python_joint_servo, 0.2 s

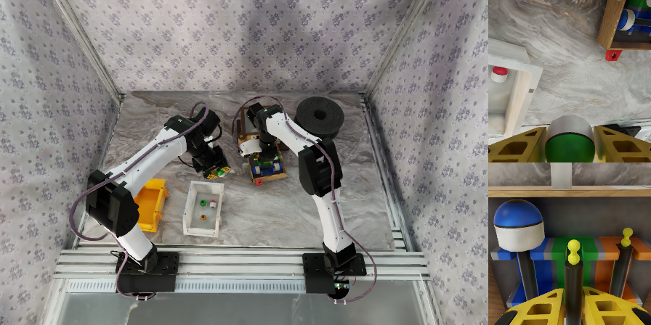R joints 29 131 111 -71 0 -73, 384 -90 61, -2 -1 -100, 98 21 -2, 10. L joints -34 98 86 -69 22 -53, 259 67 176, -7 -39 -92, 34 -87 35, 29. Camera -138 -15 952, 49 1 -87, 1 -100 0
right.servo_j([0.507, 2.289, 1.946, -1.246, -0.004, -1.282])
right.gripper.move(0.010)
left.servo_j([-0.590, 1.706, 1.509, -1.203, 0.389, -0.922])
left.gripper.move(0.029)

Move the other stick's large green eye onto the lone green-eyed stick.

right.servo_j([0.505, 2.186, 1.974, -1.250, -0.001, -1.293])
right.gripper.move(0.000)
left.gripper.move(0.019)
